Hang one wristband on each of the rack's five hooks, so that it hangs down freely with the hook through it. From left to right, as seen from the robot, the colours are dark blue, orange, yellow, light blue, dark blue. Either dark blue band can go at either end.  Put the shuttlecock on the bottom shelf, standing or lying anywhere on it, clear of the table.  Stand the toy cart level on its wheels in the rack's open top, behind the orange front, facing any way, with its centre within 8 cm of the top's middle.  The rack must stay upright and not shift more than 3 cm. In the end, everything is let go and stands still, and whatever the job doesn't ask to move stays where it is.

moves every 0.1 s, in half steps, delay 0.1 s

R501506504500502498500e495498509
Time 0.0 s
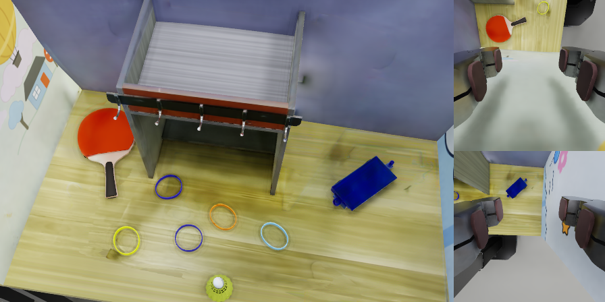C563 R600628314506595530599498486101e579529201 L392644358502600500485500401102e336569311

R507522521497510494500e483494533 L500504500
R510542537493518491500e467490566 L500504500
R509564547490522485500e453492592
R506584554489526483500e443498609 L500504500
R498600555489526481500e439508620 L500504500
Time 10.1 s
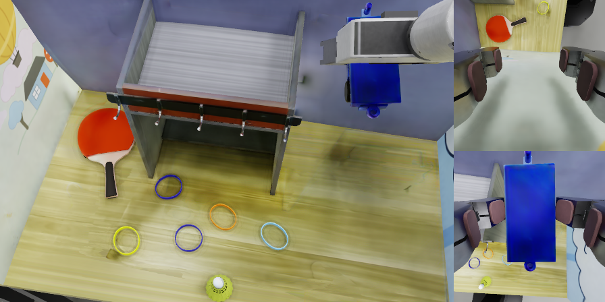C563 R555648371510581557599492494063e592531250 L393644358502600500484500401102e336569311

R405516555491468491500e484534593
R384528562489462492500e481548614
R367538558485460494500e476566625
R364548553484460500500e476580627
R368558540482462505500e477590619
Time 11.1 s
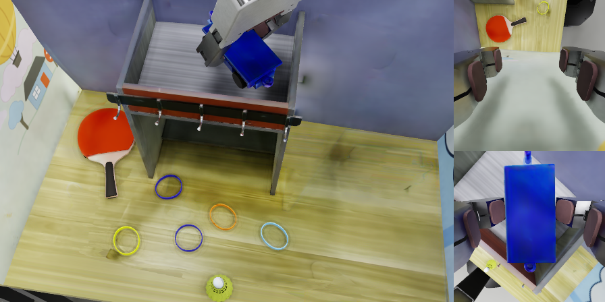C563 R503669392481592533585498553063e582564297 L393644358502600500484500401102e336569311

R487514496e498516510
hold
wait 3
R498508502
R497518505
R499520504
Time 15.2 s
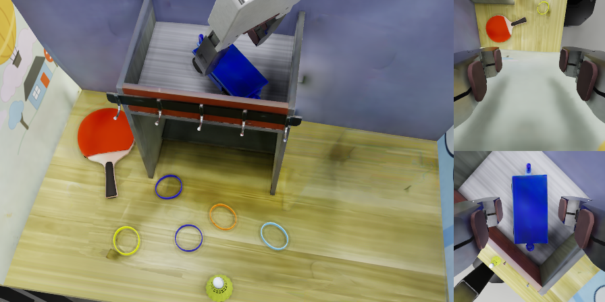C563 R500669389478593530583502555101e579560294 L393644358502600500484500401102e336569311

R466486424492506501500e488472475
R457484389490508499500e488458463
R457484363490510498500e487450451
R465486345489512496500e486444444
R481494333489512492500e484444436
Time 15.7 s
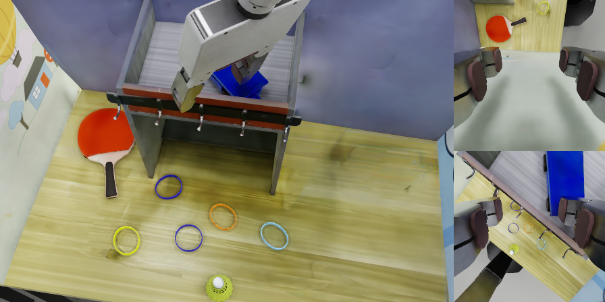C563 R491666358482596523589506546101e576550284 L393644358502600500484500401102e336569311

R498502335490514489500e484448434
R515510340494514487500e484452434
R526514359496514486500e485460438
R533516382496512486500e486468445
R530512415499510490500e488478457
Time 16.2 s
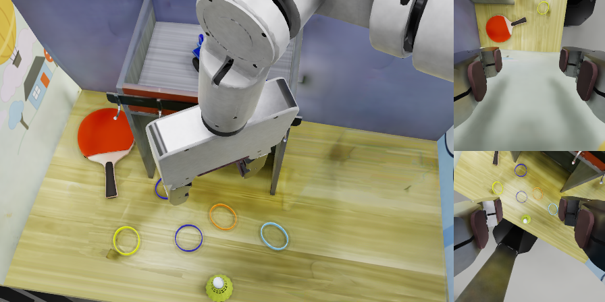C563 R495668318496598518595498533101e573539269 L393644358502600500484500401102e336569311

R521508448499506494500e492486473
R508502483e495496491
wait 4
R499506506e497504507
R497520521502494500500e498514525
R492538540502488500500e499528549
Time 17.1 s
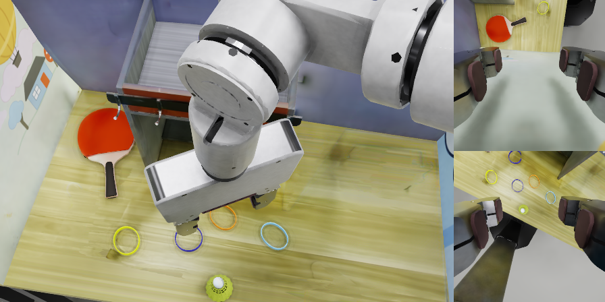C563 R497670313499598518595495531101e572538266 L393644358502600500484500401102e336569311

R484560555502482500500e499546573
R477582566502478500500e497564589
R470600569502474502500e499582599
R455616565503470506500e499600603
R442630559503468506500e497618602
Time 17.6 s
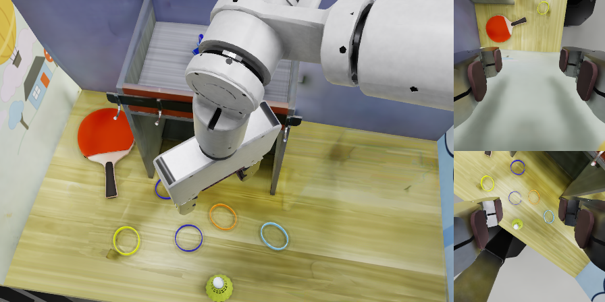C563 R491693333494597522585494552101e571557289 L393644358502600500484500401102e336569311

R434638548503466508500e492632594
R420648530504464512500e494644584
R413648511504466512500e490652568
R405644490504466514500e486656555
R401634474502468516500e487652538
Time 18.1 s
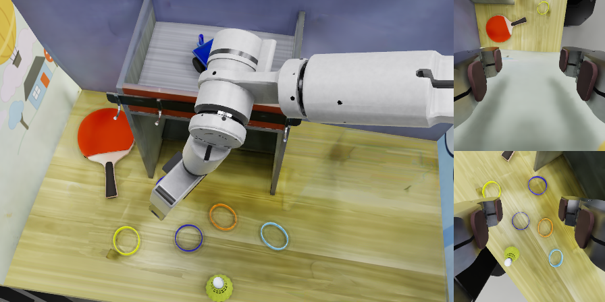C563 R472727342479595523566497575101e570589308 L393644358502600500484500401102e336569311

R408620465504470514500e485642522
R412606454502474514500e485630508
R421588447500478514500e488614500
R435566455502484512500e489590494
R451548459501488508500e489568492
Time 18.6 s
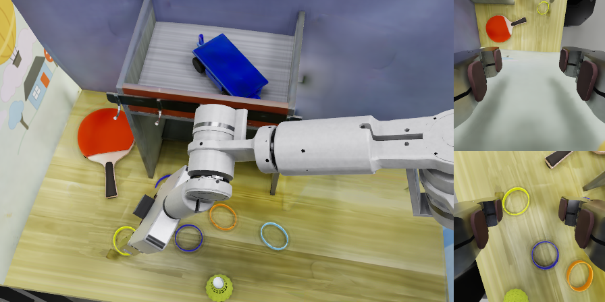C563 R448754333461590519545501589101e567622313 L393644358502600500484500401102e336569311

R470528474501492504500e493540495
R490510489e498514498
hold
hold
hold
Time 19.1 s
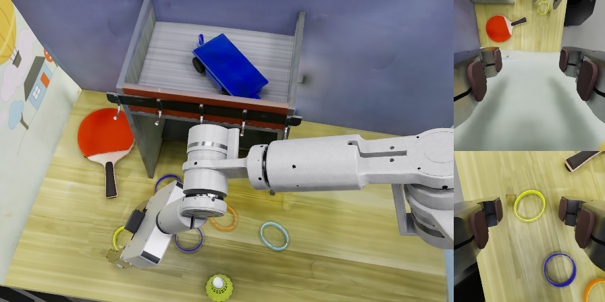C563 R443759329458589518541501591101e565630311 L393644358502600500484500401102e336569311

hold
R494512501500500500480
R490522501500500500480
R494514499e484484498
R496516501e482480499
R495522505
R494516503
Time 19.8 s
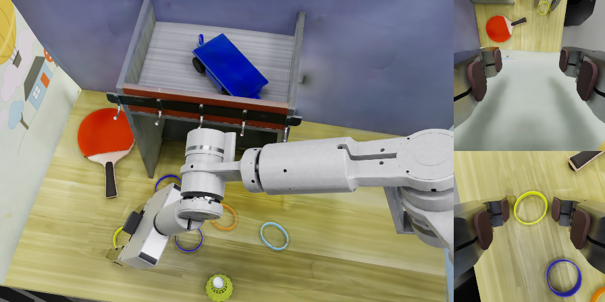C563 R441763330457589518541502591080e562630311 L393644358502600500484500401102e336569311

R492512501
R490512503
R492512501500500500494e485494496
R498512498500500500495e488490498
R502512500500500500496
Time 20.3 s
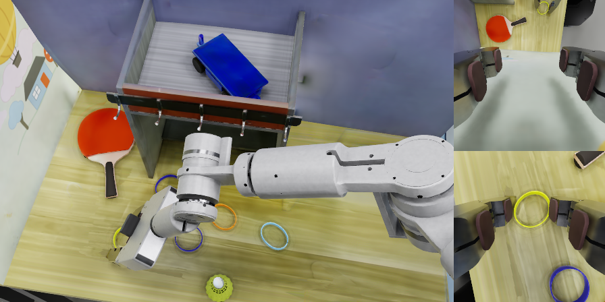C563 R439767330457589517541502591074e559632310 L393644358502600500484500401102e336569311

R500508500
R502504500500500500494
R500502500500500500495
R500502500500500500496
hold
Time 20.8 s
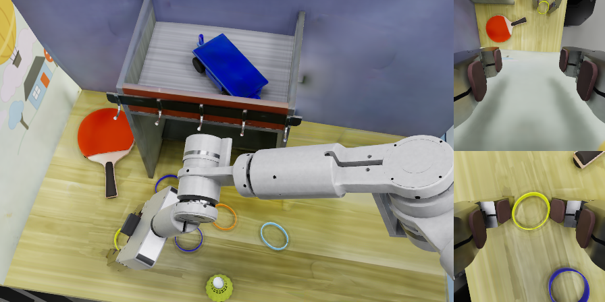C563 R439768330457589518541502591052e558631309 L393644358502600500484500401102e336569311

R500500500500500500507
R500500500500500500505
hold
hold
hold
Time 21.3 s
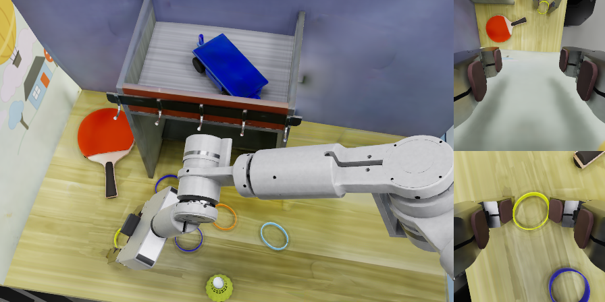C563 R439768330457589518541502591055e558631310 L393644358502600500484500401102e336569311

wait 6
R500498500
R500496500
R504490499
R508482497e503474504
R508480499e503470504
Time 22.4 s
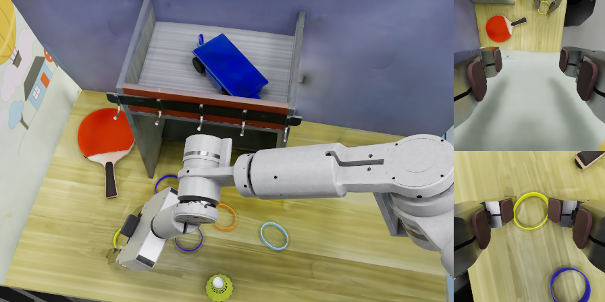C563 R439766329457589517541502591053e559630310 L393644358502600500484500401102e336569311

R510480501
R508480499
R508480497
R504488499
R502496502
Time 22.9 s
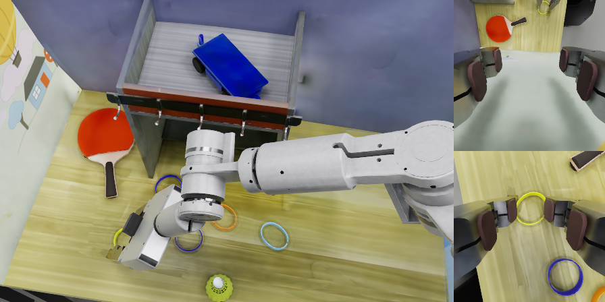C563 R441762328457589517541502591052e560625311 L393644358502600500484500401102e336569311

hold
hold
hold
hold
R504488499500500500540
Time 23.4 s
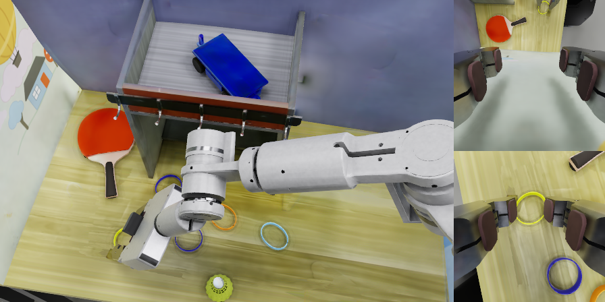C563 R441762329457589517541502591052e561624311 L393644358502600500484500401102e336569311

R508478497500500500540
R506482499500500500520
R504494499500500500509
hold
hold
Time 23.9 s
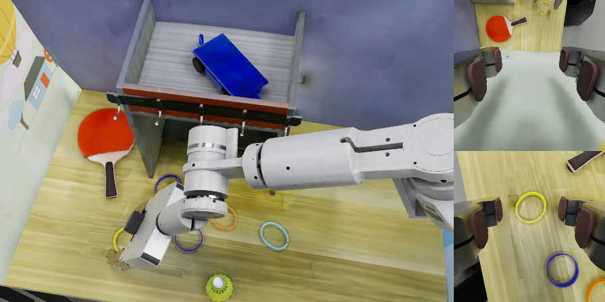C563 R443759328457589517541502591101e561622311 L393644358502600500484500401102e336569311

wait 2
R496512503e493508497
R491536505e485528494
R491540505e485532494
R496520501e493518497
R500504498
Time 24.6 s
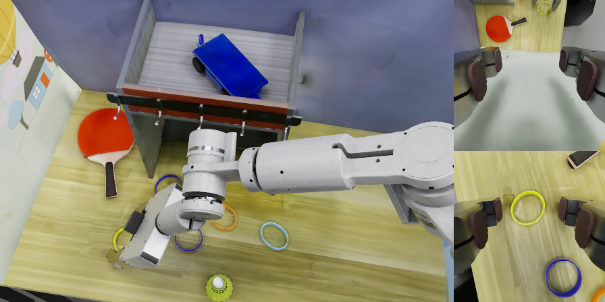C563 R442764330457589518542502591101e560626311 L393644358502600500484500401102e336569311

hold
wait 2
R494508499502500500478
R489516496500500500478
R489514496
R494512499
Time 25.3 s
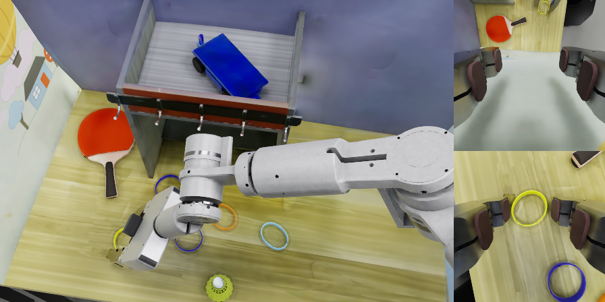C563 R440766330457589518541501591080e558627310 L393644358502600500484500401102e336569311

R500512498500500500495
R502510498500500500492
R500508500
R500504500500500500496
R500502498500500500492
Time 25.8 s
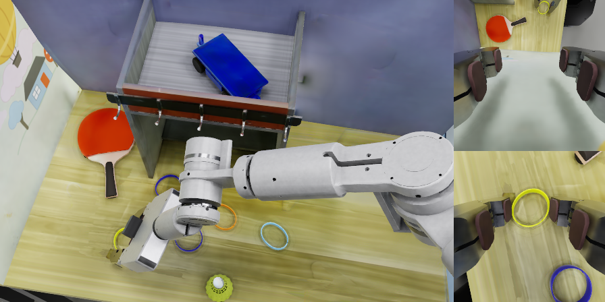C563 R440769329457589518542502591069e558629310 L393644358502600500484500401102e336569311

R500502502500500500496
hold
R500500498500500500507
R500500500502500500505
hold
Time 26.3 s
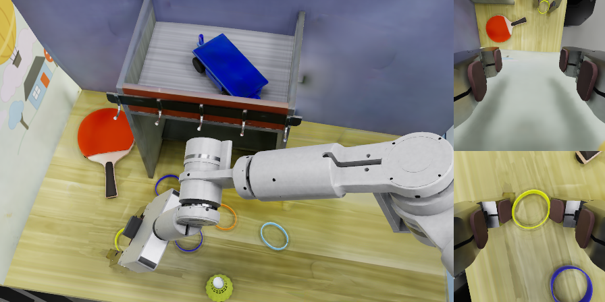C563 R440769329457589518542502591055e558630309 L393644358502600500484500401102e336569311

Re504508499
Re504508501
hold
hold
hold
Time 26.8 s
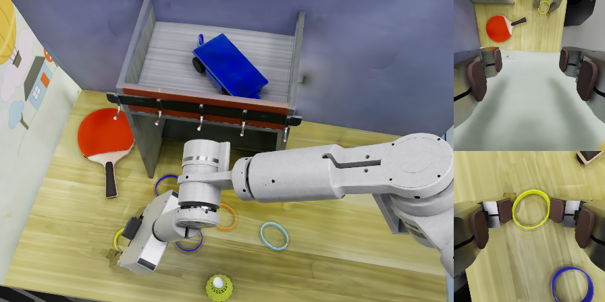C563 R439769329457589518541501591055e558630309 L393644358502600500484500401102e336569311

hold
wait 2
R500498500
R500496500
R504488497
R508482497
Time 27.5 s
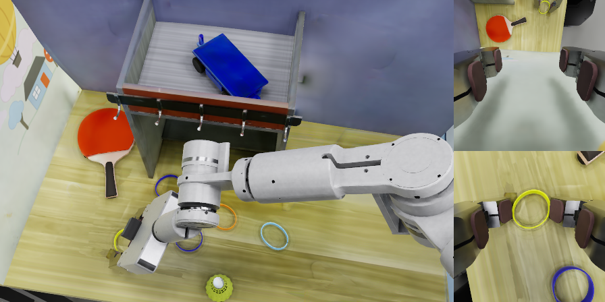C563 R439768328457589518541502591055e558630310 L393644358502600500484500401102e336569311

R508480499
R508478499
R508478499
R508478499
R504488499
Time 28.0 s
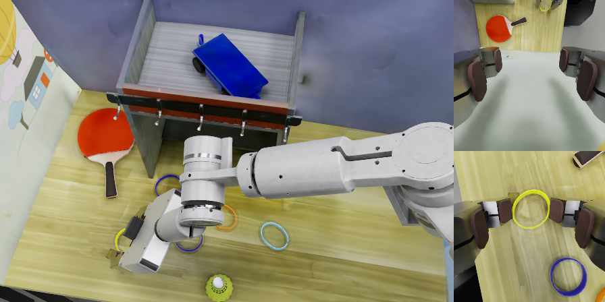C563 R442763327457589518541501591055e560625311 L393644358502600500484500401102e336569311

hold
hold
hold
R503494504498502500500e502496502
R506480513498508500500e502482502
R512460528500514498500e500460502
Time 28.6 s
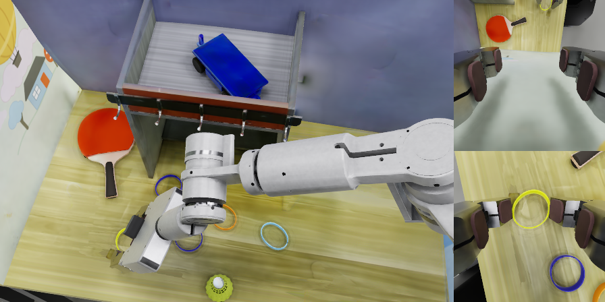C563 R442761328457589518543502590055e561622311 L393644358502600500484500401102e336569311

R518442538498520498500e498438500
R525424547498528500500e500418498
R532410552500534500500e499404492
R536398551500536500500e497390482
R540388549500540500500e496382472
